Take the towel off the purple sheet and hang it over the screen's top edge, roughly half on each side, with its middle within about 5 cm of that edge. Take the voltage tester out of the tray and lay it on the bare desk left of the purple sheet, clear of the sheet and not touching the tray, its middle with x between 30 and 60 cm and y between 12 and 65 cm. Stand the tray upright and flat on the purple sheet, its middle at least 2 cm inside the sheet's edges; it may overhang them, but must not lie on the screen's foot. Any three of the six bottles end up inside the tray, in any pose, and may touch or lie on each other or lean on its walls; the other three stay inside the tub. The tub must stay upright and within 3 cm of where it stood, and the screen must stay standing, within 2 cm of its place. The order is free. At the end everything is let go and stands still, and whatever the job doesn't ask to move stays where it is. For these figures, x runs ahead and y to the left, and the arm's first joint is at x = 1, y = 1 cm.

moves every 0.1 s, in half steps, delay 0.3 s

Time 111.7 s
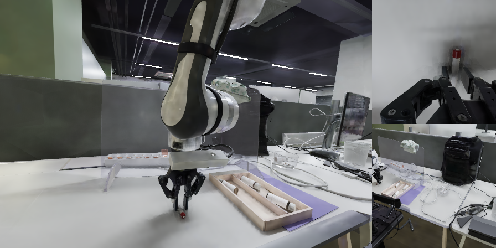C506 R501572352500600500406500467026e542410311

R505500496
R505500496
R505500496
R503500497
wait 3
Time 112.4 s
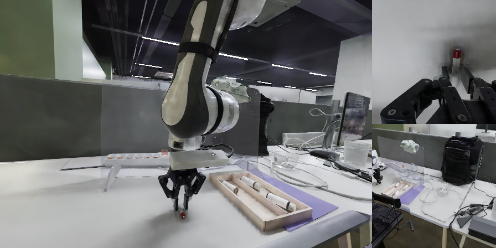C506 R502572352500600500405500467026e542410311

R502472499
R502448499
R502406499
R502374499
R503356497
R505348496
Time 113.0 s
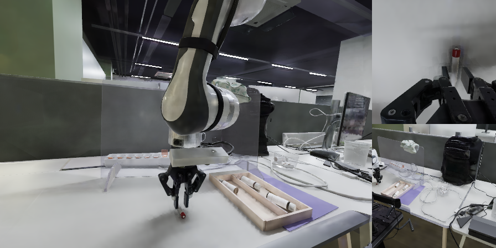C506 R501569352500600500406500467026e544408309

R506370492
R505396491
R501438489
R498472488
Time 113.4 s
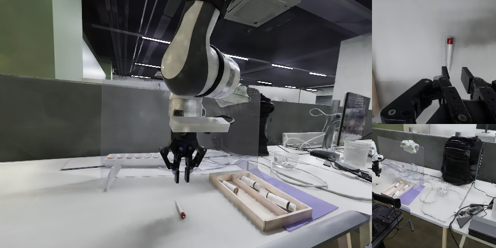C506 R501550353501600500406501467026e553398299

R495494491
R494504492
R492504496
R490502498
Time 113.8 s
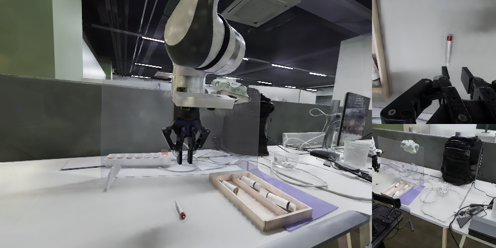C506 R503539353501600501406501466026e560393290

R489502499
R490502501
R493502504
R495502504
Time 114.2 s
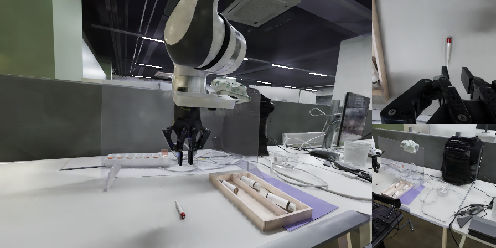C506 R503539352500600500406501467026e560393290

R495502504
R495502504
R495502504
R495502504
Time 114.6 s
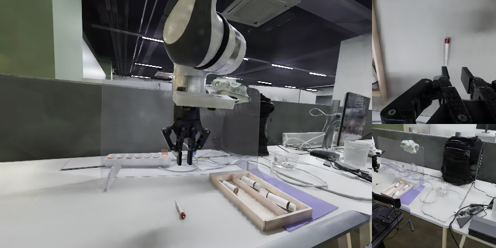C506 R502539351500600500406500467026e560393290

R495502504
R497504503
R497504503
hold
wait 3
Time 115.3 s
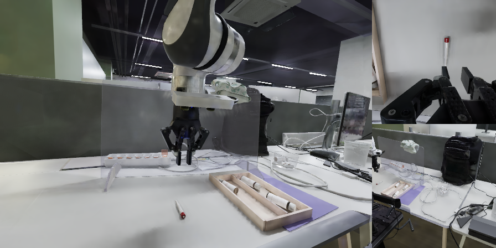C506 R502539352500600500406500467026e560393291

hold
hold
hold
hold
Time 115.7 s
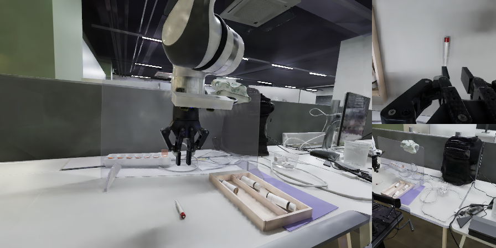C506 R502539352500600499406500467026e560393291

hold
hold
hold
hold
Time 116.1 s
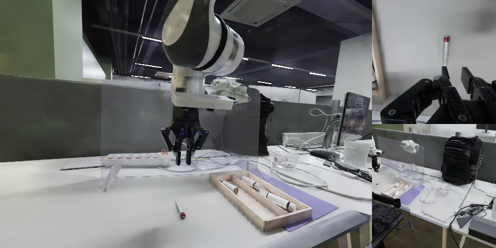C506 R501539352500600500406500467026e560393291

hold
hold
hold
hold
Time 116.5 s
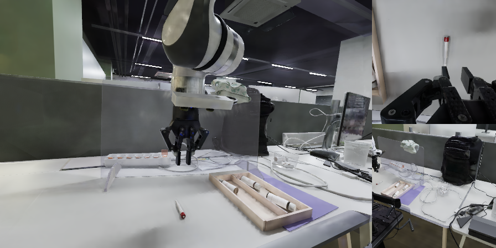C506 R501539352500600500406500467026e560393291

done
